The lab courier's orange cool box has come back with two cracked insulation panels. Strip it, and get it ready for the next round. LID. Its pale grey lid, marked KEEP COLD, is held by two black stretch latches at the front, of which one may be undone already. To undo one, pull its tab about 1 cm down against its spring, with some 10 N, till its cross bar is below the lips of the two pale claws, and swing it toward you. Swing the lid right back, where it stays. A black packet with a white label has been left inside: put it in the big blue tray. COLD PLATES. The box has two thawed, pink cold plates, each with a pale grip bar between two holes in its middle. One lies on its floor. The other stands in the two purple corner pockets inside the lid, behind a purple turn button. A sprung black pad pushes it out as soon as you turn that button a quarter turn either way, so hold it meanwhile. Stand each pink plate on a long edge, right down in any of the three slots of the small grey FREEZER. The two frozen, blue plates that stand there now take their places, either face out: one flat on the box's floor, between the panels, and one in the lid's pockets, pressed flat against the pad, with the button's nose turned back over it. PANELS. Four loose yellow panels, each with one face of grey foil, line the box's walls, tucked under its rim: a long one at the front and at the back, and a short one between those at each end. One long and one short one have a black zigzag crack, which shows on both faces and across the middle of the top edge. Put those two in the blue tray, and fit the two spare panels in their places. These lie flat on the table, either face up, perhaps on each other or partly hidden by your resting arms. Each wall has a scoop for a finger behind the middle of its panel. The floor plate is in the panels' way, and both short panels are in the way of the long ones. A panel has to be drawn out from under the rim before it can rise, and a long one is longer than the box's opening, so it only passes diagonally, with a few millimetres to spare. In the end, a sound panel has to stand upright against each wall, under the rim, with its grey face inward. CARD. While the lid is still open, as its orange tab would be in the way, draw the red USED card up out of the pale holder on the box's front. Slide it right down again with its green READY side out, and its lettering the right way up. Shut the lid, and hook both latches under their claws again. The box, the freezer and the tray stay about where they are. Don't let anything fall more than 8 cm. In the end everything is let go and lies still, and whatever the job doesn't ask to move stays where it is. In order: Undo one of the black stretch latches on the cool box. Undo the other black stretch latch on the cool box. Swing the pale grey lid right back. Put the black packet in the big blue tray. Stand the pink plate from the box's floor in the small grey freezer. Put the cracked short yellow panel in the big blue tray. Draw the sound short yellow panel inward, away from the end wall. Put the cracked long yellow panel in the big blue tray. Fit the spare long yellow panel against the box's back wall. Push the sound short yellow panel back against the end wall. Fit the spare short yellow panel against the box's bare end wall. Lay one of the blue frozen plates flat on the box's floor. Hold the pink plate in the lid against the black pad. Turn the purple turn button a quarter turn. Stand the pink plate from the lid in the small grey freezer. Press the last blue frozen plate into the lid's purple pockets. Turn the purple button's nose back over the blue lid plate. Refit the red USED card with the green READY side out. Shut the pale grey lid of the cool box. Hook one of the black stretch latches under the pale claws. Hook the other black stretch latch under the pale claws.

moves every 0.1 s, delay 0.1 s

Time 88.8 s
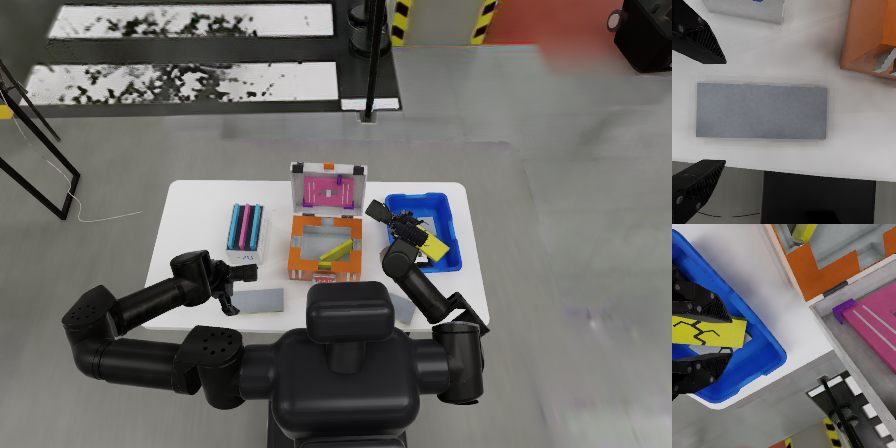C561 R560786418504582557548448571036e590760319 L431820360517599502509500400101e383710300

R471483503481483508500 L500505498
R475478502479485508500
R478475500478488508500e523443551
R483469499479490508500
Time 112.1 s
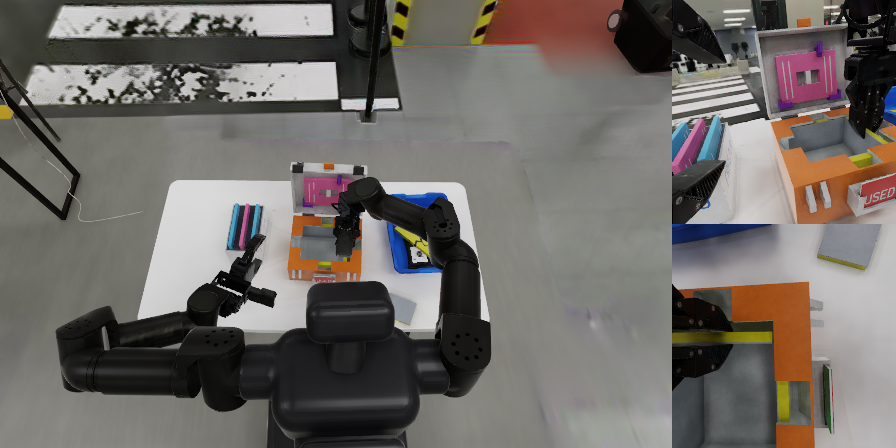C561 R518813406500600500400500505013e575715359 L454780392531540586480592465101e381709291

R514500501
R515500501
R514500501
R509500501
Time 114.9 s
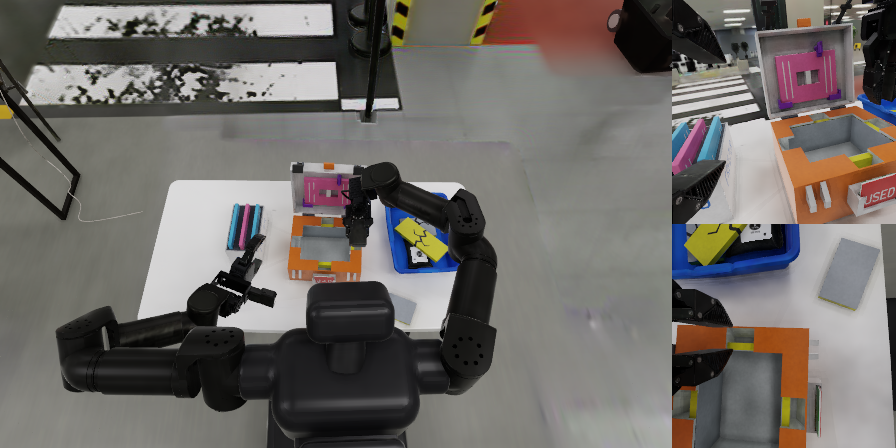C561 R528794405503600500400503497031e586707359 L454780392531540586480592465101e381709291

R526514459495477500540
R527515457495475500540
R527515457495475500535
R528514455495475499523
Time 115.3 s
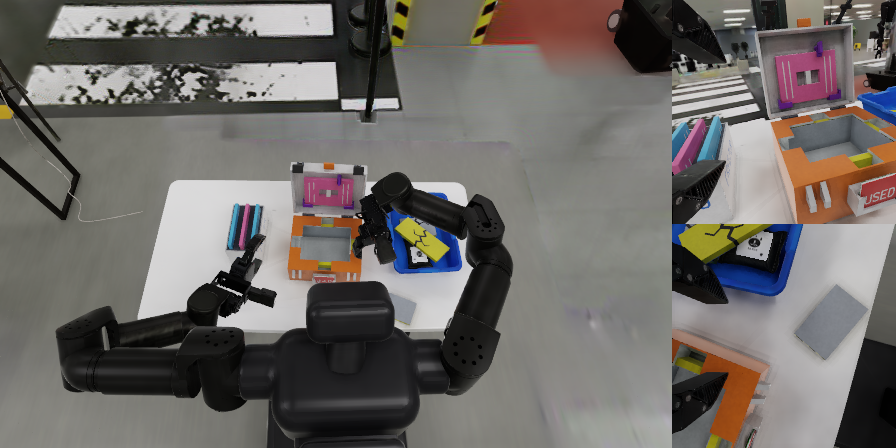C561 R543800389507600497409505460091e597707354 L454780392531540586480592465101e381709291

R528513455495475499510
R527514455494475500500
R527513456494476500500
R527513456495476500500
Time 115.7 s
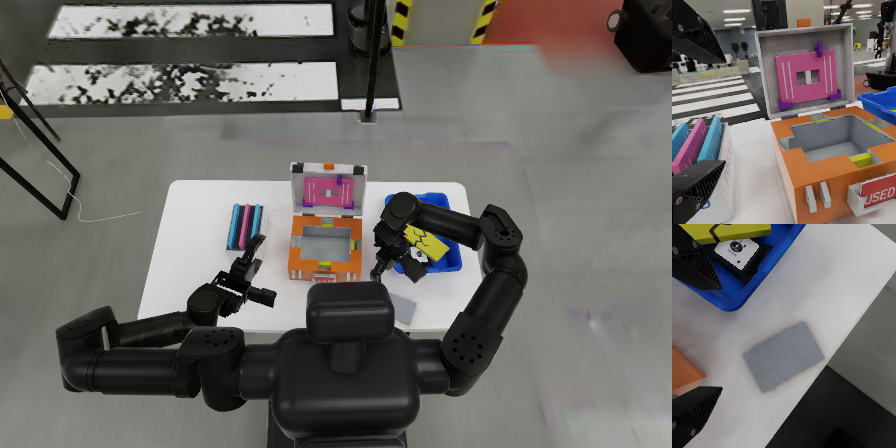C561 R556805375511599495426505433101e605709350 L454780392531540586480592465101e381709291

R527513456495475500500
R526513455494475500500
R519520462495480500500
R513528469495485501500e510511487
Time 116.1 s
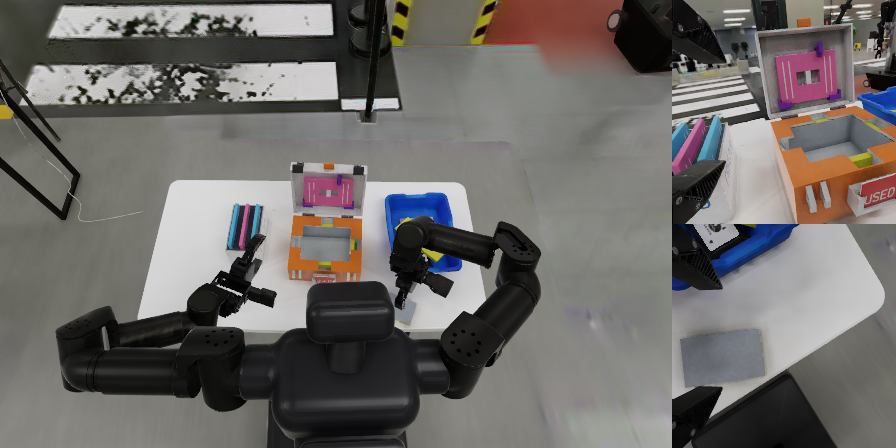C561 R572813359517598496456504410101e614715342 L454780392531540586480592465101e381709291

R503528478496492501500e502504496
R498523487497497501500
R496513493
R496504493
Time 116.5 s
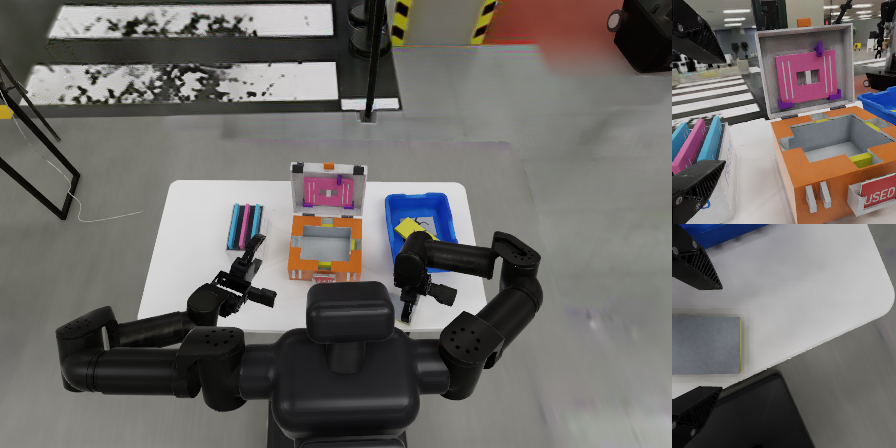C561 R574822355517598495463501407101e616717339 L454780392531540586480592465101e381709291

R495500495
R495500495
R496500495
R496500495
R497500497
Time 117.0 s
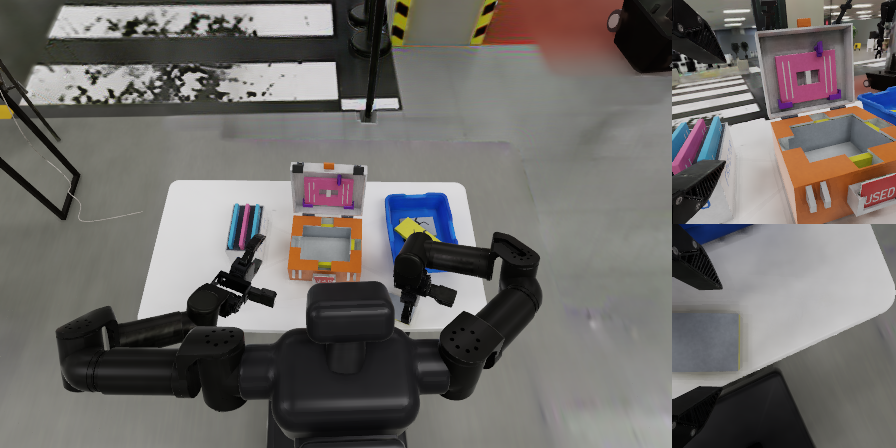C561 R574823354516598494463500407101e616718339 L454780392531540586480592465101e381709291

R497499498
R498499499
R500500500
hold
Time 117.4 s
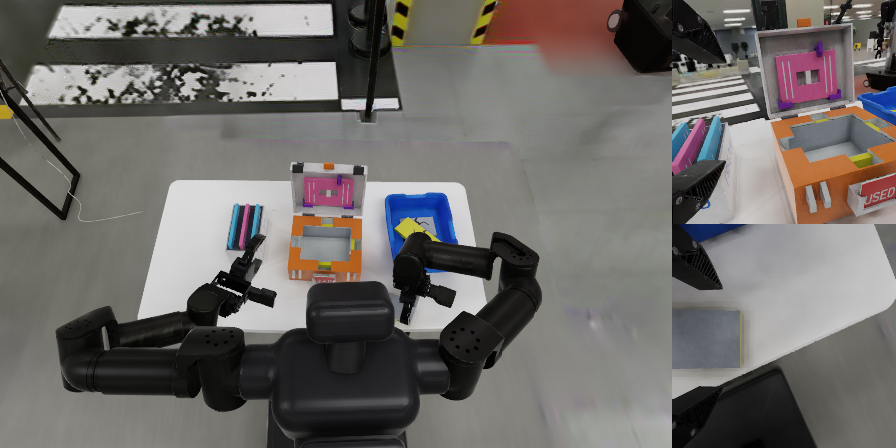C561 R573823353516599493463499407101e615718340 L454780392531540586480592465101e381709291

hold
hold
R499508499
R499516499
R499521498
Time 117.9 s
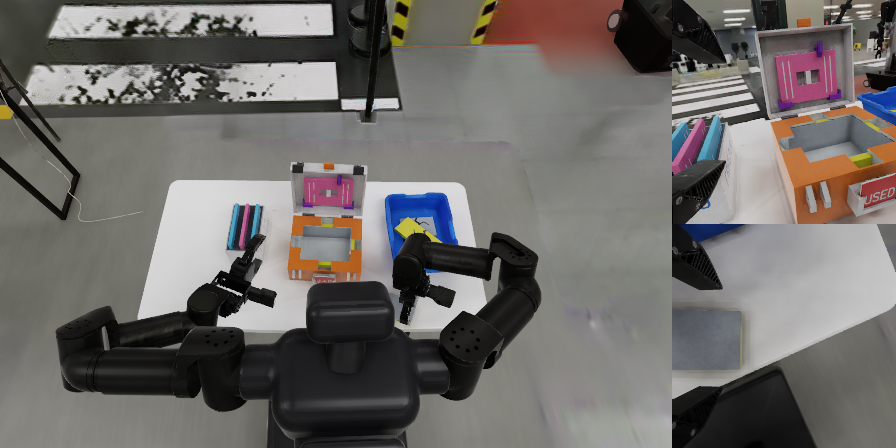C561 R572825354516599493463500407101e615719340 L454780392531540586480592465101e381709291

R499522499e491500508
R500519498e491496509
R504514501
R503508501501500499484
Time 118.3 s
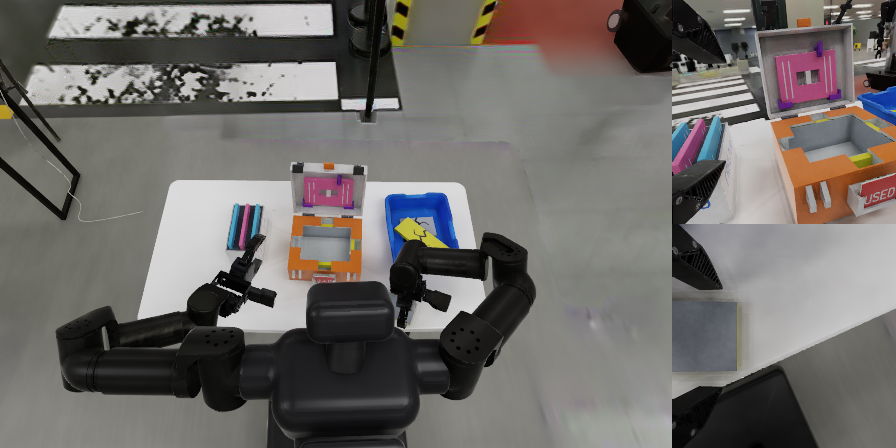C561 R572833353516599493463499407101e612720342 L454780392531540586480592465101e381709291

R500503500501500499484
R500501500500500500488
R500500501500500500495
hold
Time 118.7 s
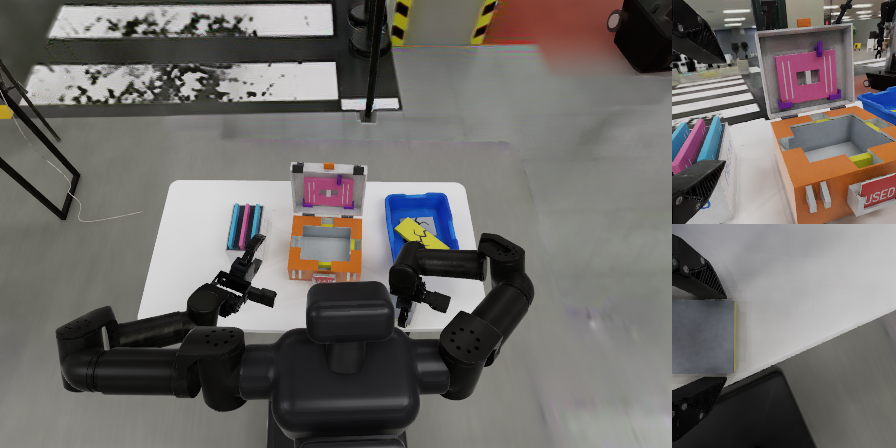C561 R572834353516598493463500407086e612720342 L454780392531540586480592465101e381709291

hold
hold
R500500501500500500460
R500500501500500500460
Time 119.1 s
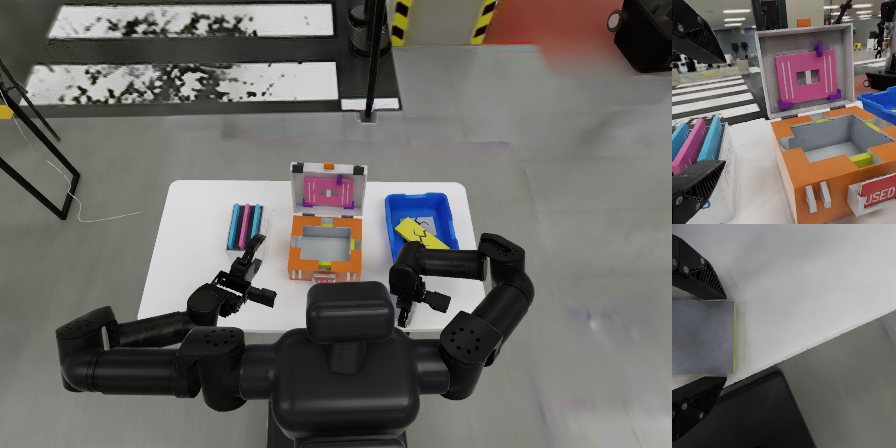C561 R572834353516598494463500407080e612720342 L454780392531540586480592465101e381709291

R500500500500500500460
R500500500500500500460
R500500500500500500460
hold
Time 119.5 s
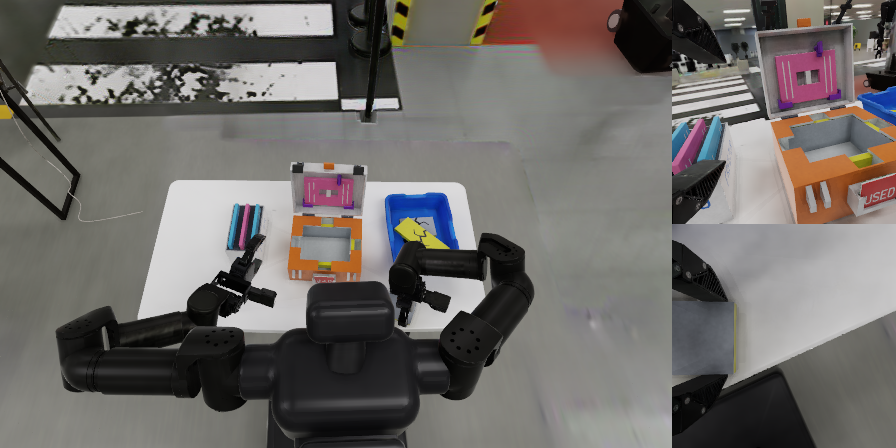C561 R572834353516598494463500407080e612720342 L454780392531540586480592465101e381709291

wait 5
R500488500 L507499499500503502460
R500476500 L514499498499505503460
R495460505500502502490 L530497495498511505460
R490450507499504504490e508467504 L543495493498516507460
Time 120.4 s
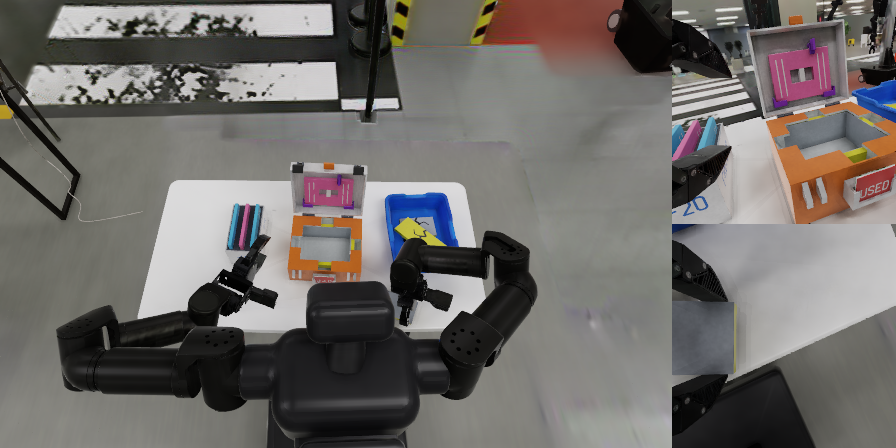C561 R572827352516598492462499407080e613717342 L458780391535542584474590465069e381709292

R477458517497509509490e503468507 L549492494498518508474
R468470522494514513490 L551492494498519509485
R464477523493517514490 L552490494499520509495
R462480525493518515490 L551491494498520509500
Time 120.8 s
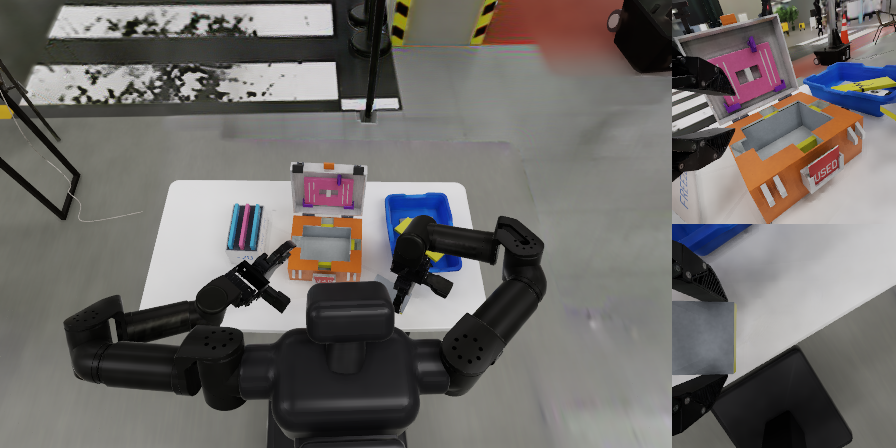C561 R561812357500598482449485415080e614707344 L478779387549552570453584471038e383712298

R462481524492518515490 L551491495498520509500
R462481523492518515490e494494506 L552490496499520509500
R461481523492518515490e494496506 L546491497499517508500e517514534
R465481523492517514490 L540491498499515507500e518514531
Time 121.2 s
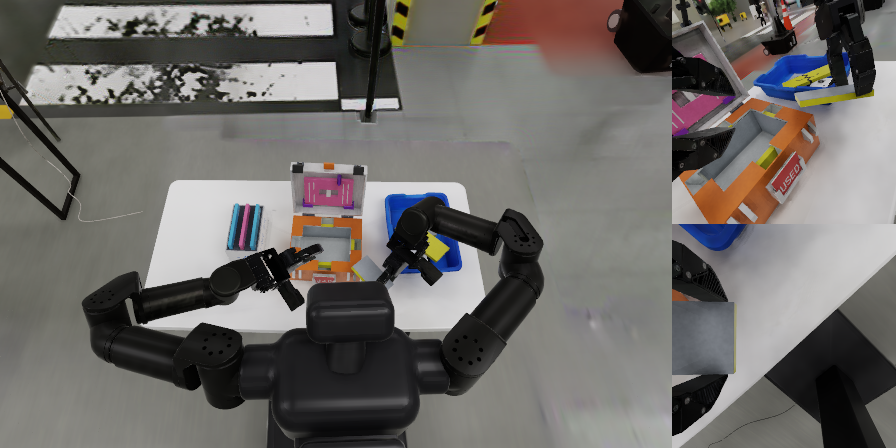C561 R544803365472592474436461434080e612706346 L498777384559563551435574484037e388715311

R463481523492517515490 L527494498499510504500
R462482523492518516490 L518495500500506502500
R467484520492516514490 L508498500500503501500
R472487516493514511490 L503499500
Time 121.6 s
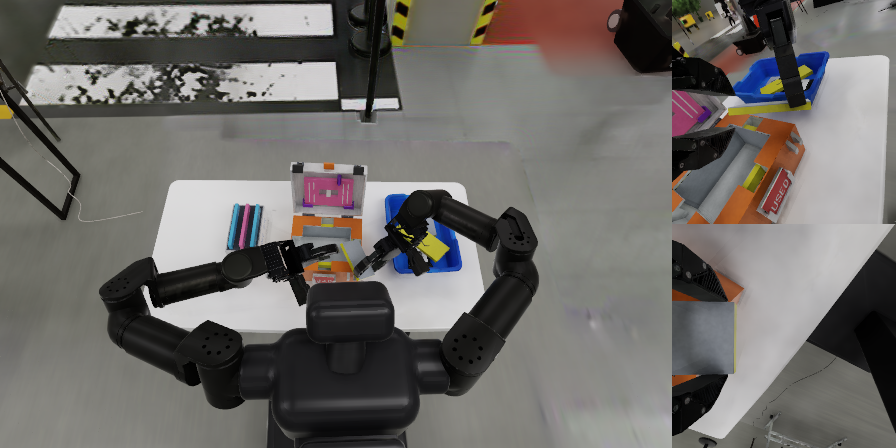C561 R527794375443578473433437460080e610707347 L509775383561567542429570492037e393719320

R480491512496509508490
R489495507498505505490
R494497503499503502490
R498499501
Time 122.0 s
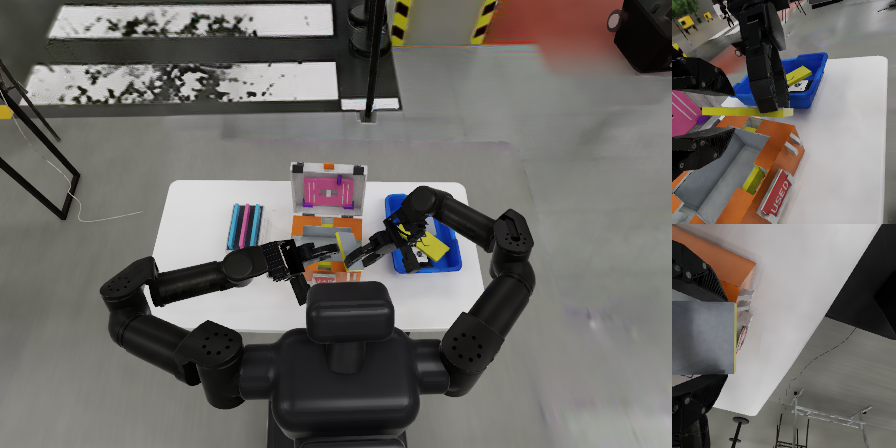C561 R521792378435572476435431469080e609709347 L509775383561567542429570492037e393719320

hold
hold
L506505503
L511511506
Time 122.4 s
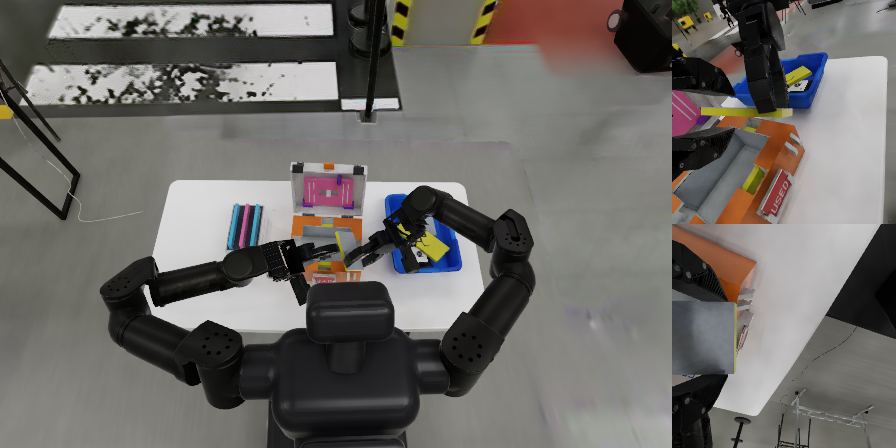C561 R521792378435572476435431469080e609709347 L509775383561566543429570493037e394720321

L515516507
L516518508
L514515507
L510513506
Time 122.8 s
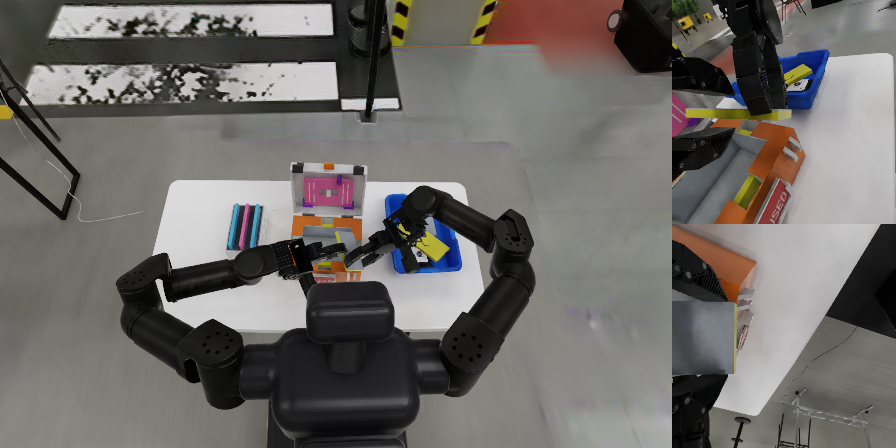C561 R521792378435572476435431469080e609709347 L515781386561566542429570493037e398723325

L505507503500500500464
L502503500500500500464
L501501500500500500475
L501500500500500500488
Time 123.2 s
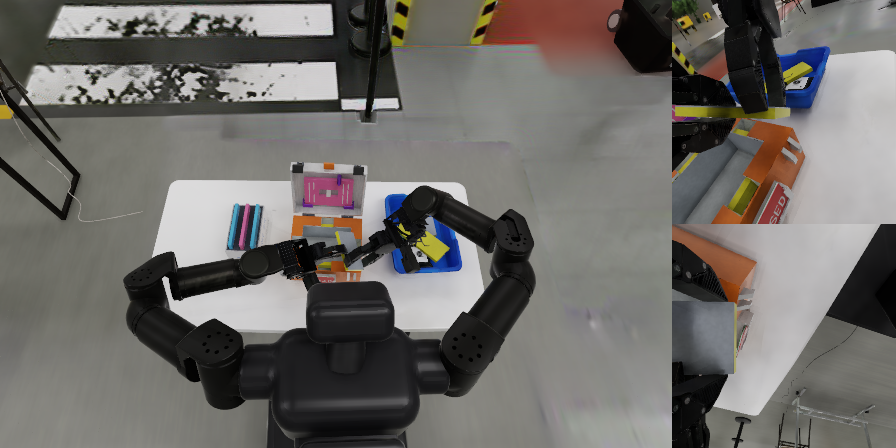C561 R521792378435572476435431469080e609709347 L516783388561567542429570493013e400725327

L501500500500500500488
L501500500500500500488
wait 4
R499499500500500500521
R499499500500500500521
R499499500500500501519
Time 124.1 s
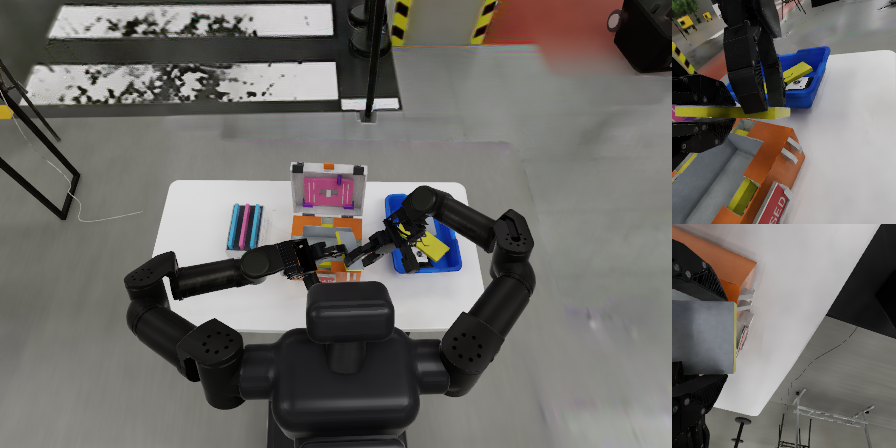C561 R521792378435572476435431469086e609709347 L517783388561567542429570493013e401725327

R502501501500500500509
R502502501
R502501500
hold
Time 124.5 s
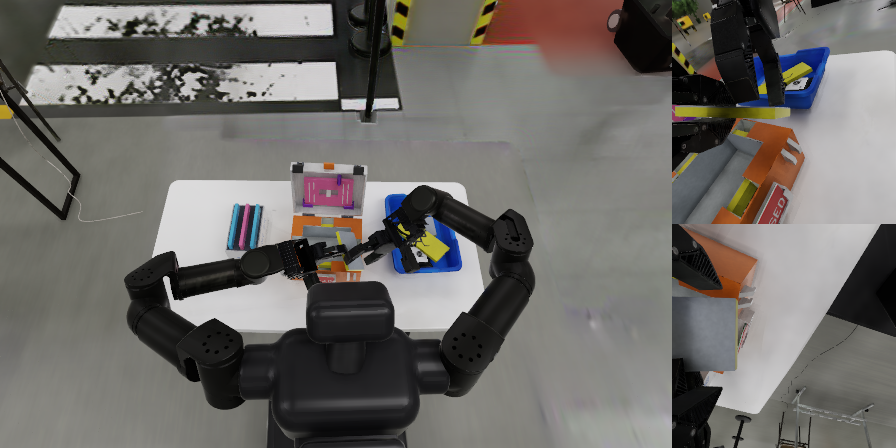C561 R521791378434571476435430469101e609709347 L517783388561567542429570493013e401725327

hold
hold
hold
R508491503
R517481507
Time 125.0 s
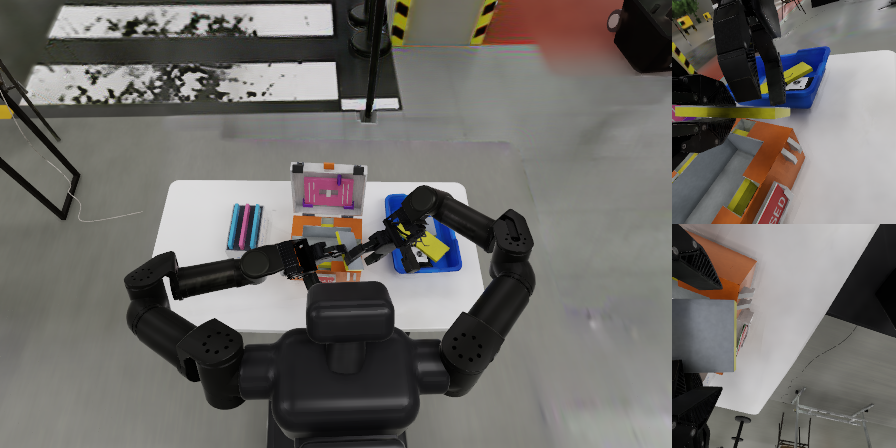C561 R522791378434572476435430469101e610709347 L517783388561567543429570493013e401725327

R531474512 L497501503497500503490
R540471512 L493503506495499506490
R543481509 L485502518493496513490
R540491505 L478505523488495519490
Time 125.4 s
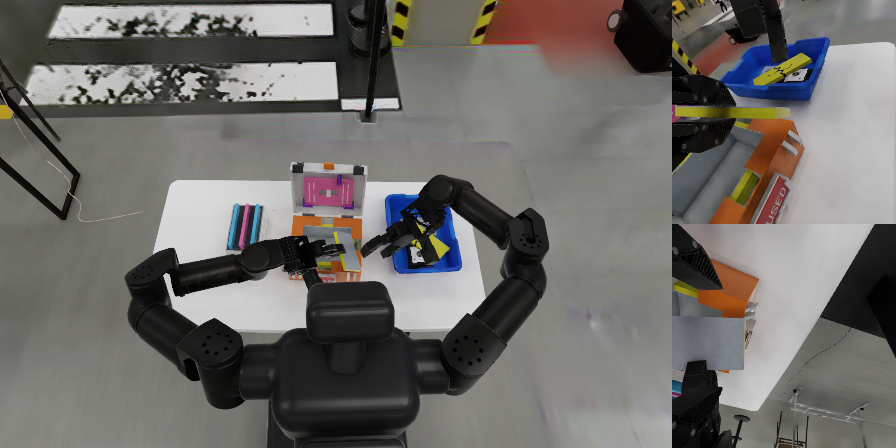C561 R535782381435572475435430469101e614704344 L514786389555574538424563487013e403723330

R528498501 L476498530488494521490
R516498501 L473496531488492522490
R506498501 L473491530488492522490
R502499501 L472488529488492523490
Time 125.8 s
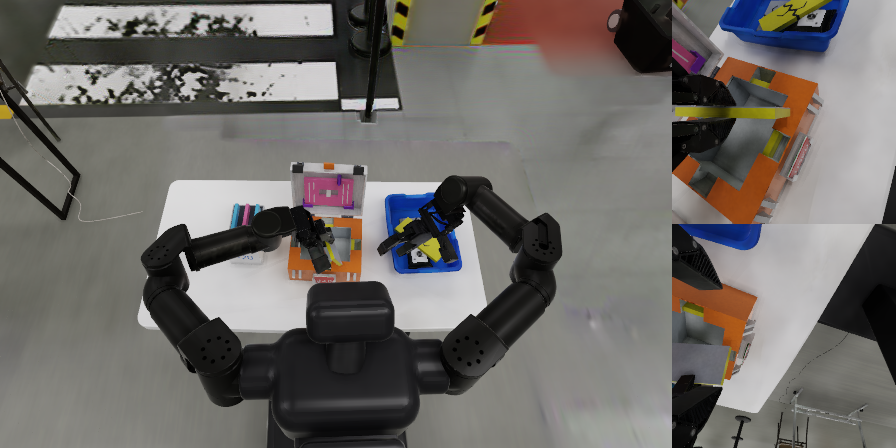C561 R546781381435572476435430469101e618702341 L502787398524594525410531469013e413717341

L477490525491492519490
Re499492501 L482495520493493515490e530492517
Re499491502 L488509511495496510490
L496517506498498504490
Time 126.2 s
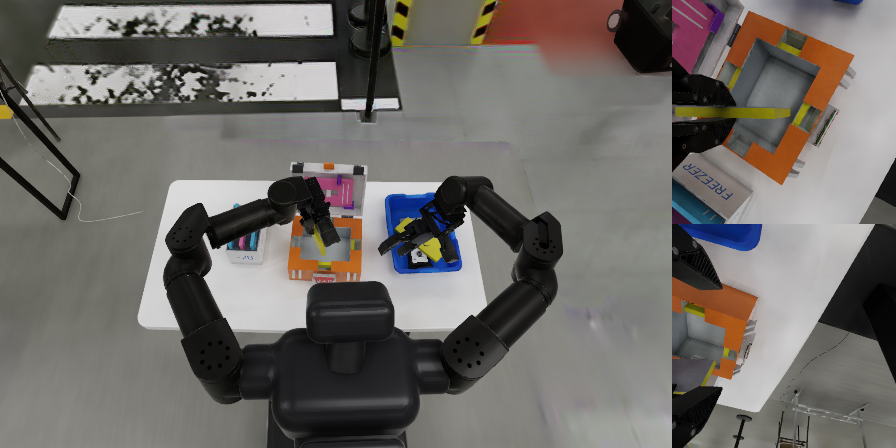C561 R546781381434572476435430469101e618701341 L492785406497599513410503457013e425712350

L498514500
L499505499
hold
hold
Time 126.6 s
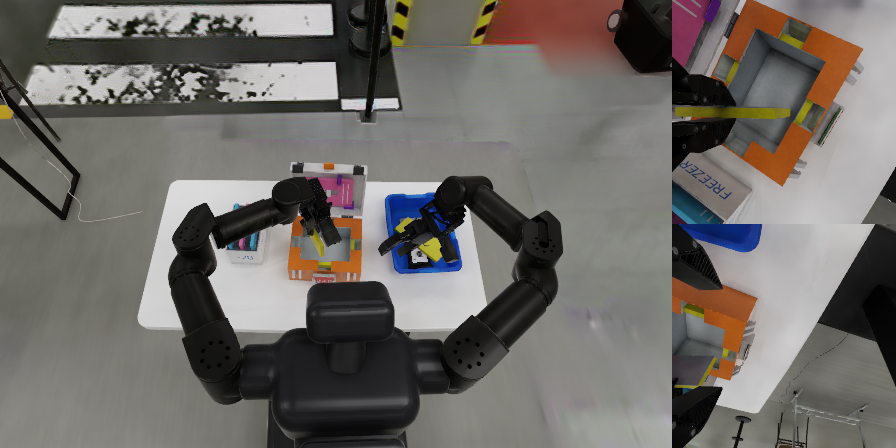C561 R546781381435572476435430469101e618700341 L492788407494599511410500456013e427713351

hold
hold
hold
hold
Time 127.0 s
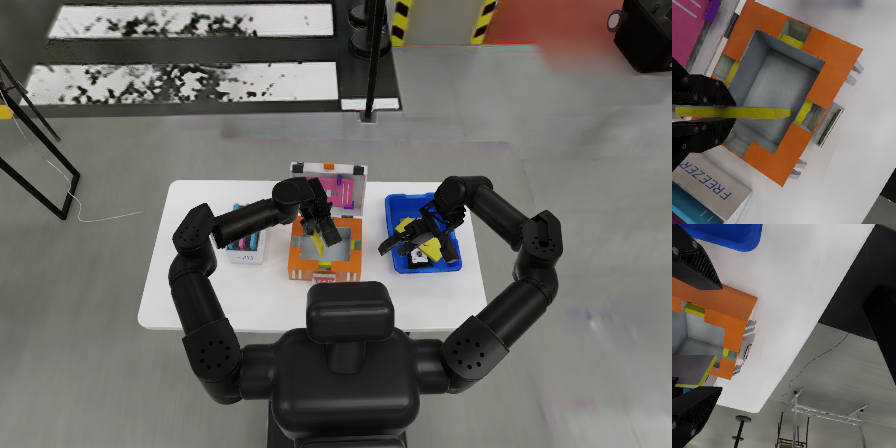C561 R546781381434572476435430469101e618700341 L492788407494599511410500456013e428714351

L501507501500501500490
L502513501
L501525498
L501534498
L499540497
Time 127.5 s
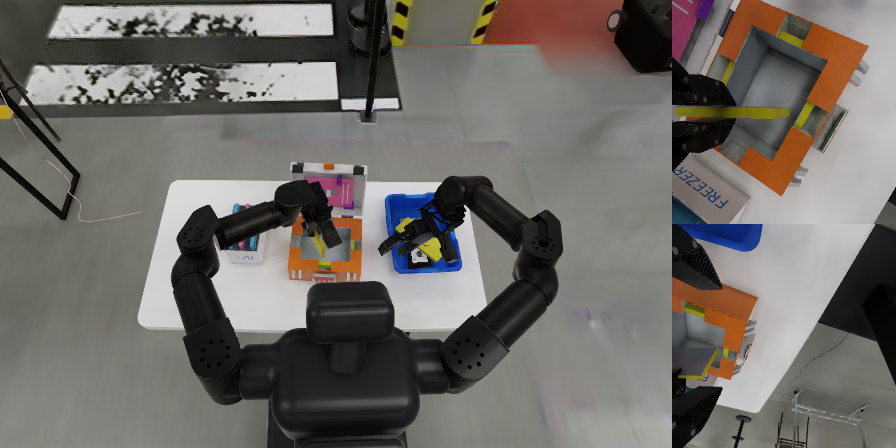C561 R546780381434572476435430469101e618700341 L493797408495599512410500457013e429717351

L499541497
L499535497
L499529497
L497516499500506500490
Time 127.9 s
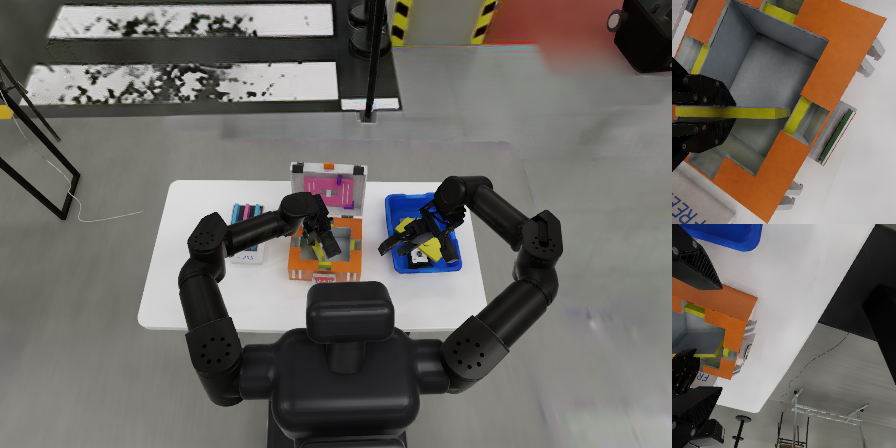C561 R546780381434572476435430469101e618700341 L492810408495599512410500457013e432721350

L495507499500511500490
L492501501500513500490
L491501501500513500490
L490501501500513501490
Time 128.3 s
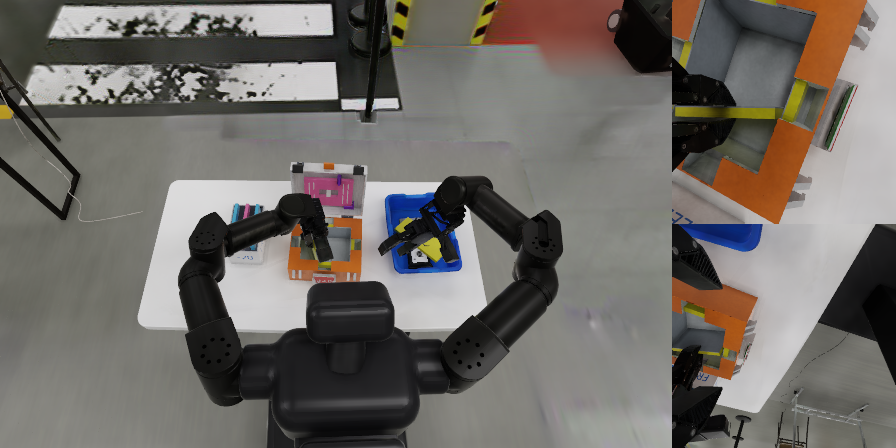C561 R546780381434572476435430469101e618700341 L491812407497599512404501472013e432721351

L490502501500514501490
L490502501500513501490
L491502502500510500490
L490502502500508500490
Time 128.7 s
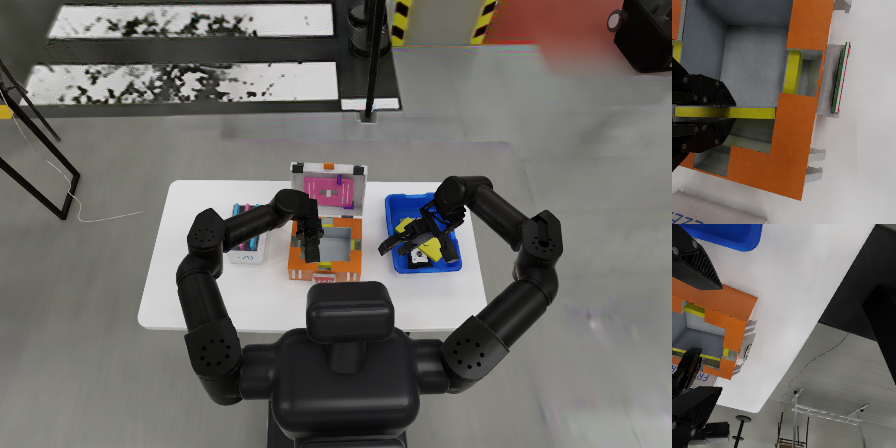C561 R546780381434572476435430469101e618700341 L488813407499599513400500492013e431718351

L489503502500507501490
L487503502501506502490e497501499
L486504502501506502490e497502498
L483504502500503501490
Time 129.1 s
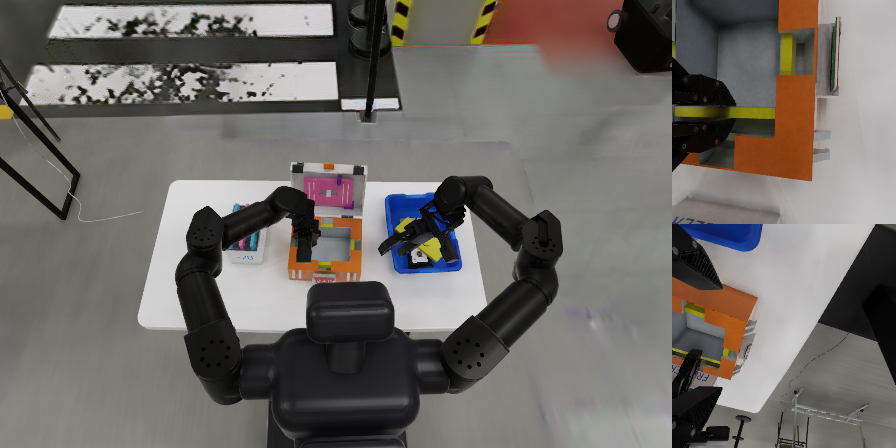C561 R546780381434572476435430469101e618700341 L486813407501599513400501504013e431717352

L479504502
L477504502
L477503502
L483503502
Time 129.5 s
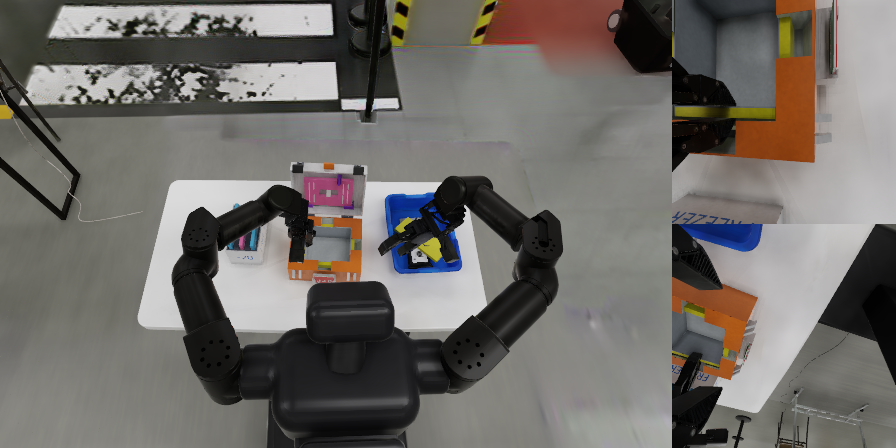C561 R546780381434572476435430469101e618700341 L482813408502599512400502506013e429716351

L488503502
L491503501
L491503501
L492503501
L492503501
L492503501
L492503501
L492503501
L492503501
L492503501
L492503501
L492503501
L495502501
L498502500
L501501500
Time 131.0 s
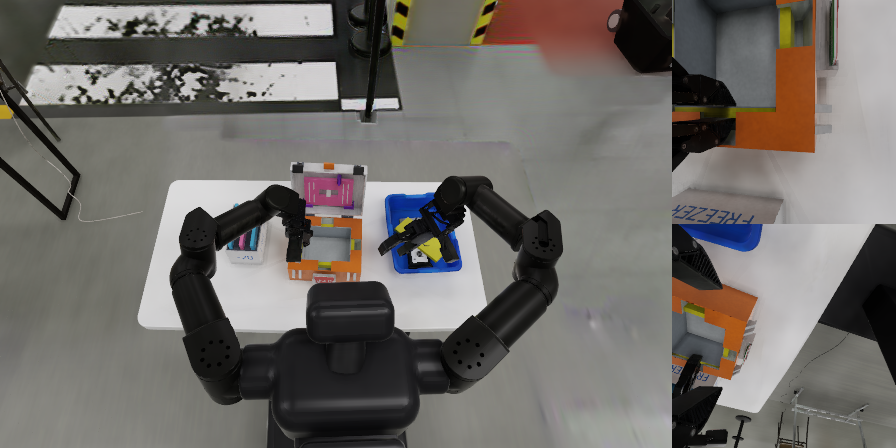C561 R546780381434572476435430469101e618700341 L481813408501599513400501506013e428716351

L504500499
L500501500
L496501500
L493501500
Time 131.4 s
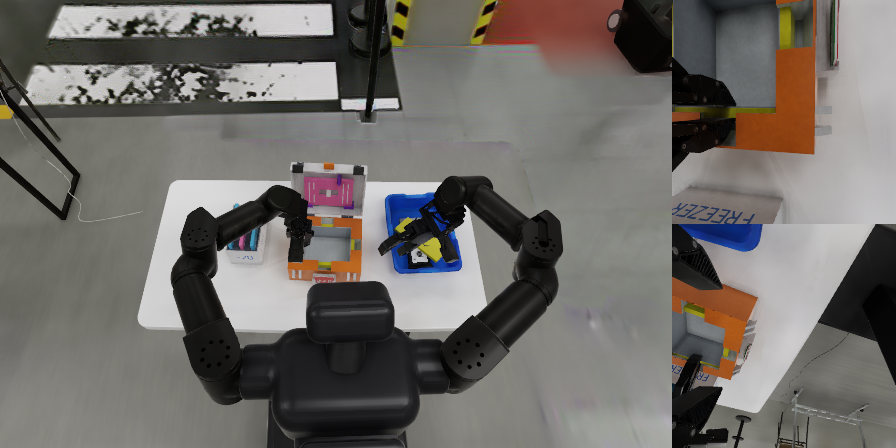C561 R546780381434572476435430469101e618700341 L481813408500599513400500505013e428716351

L491501500
L493501500
L496501500
L497501500
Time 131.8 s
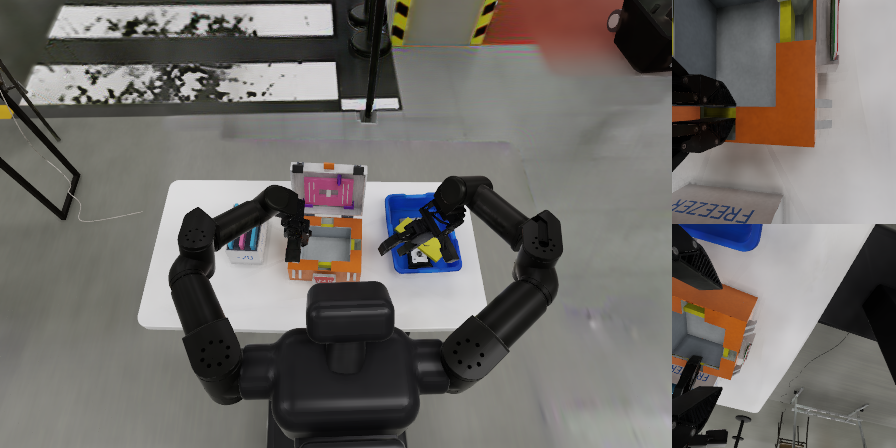C561 R546780381434572476435430469101e618700341 L479813408501599513400500505013e427716350

L497500500
L497500500
L498501500
L498500500
L498500500
L498500500
L498500500
L498500500
L498500500
L498500500
hold
L499500500500499500514
L500500499500499500514
L503500499500500500511
L504501500500500500505
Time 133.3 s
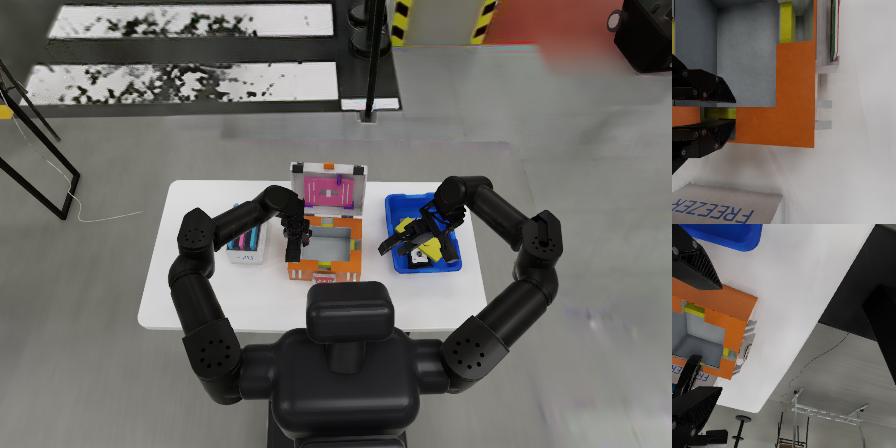C561 R546780381434572476435430469101e618700341 L479813408501599513400500505023e427716350

L503497501
L503494502
L503488502
L504484502
